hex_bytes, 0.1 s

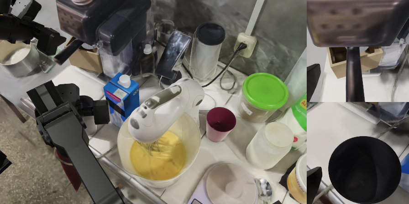R -213 628 410, -6 68 73, 100 0 9, 86. L -290 499 580, 44 64 63, 82 1 -58, 86. Camera 789, 0 82 57, 100 0 0

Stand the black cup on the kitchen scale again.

7E37FF84F800800800001800800800800800800000
